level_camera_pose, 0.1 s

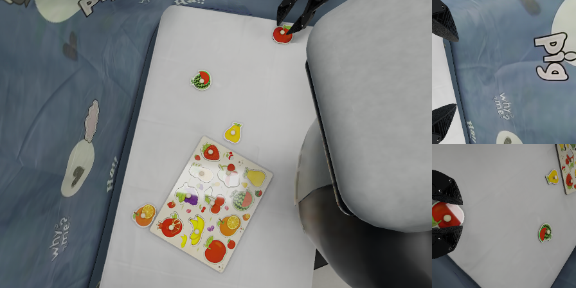R 194 831 493, -45 81 -39, -66 0 75, 33. L -204 636 -228, -75 56 34, 41 0 91, 92. Camera 887, 0 98 18, 100 0 0
R549708373455581461434500575033 L449659193425556534541500591092

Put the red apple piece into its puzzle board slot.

R549708375455581462436500577034
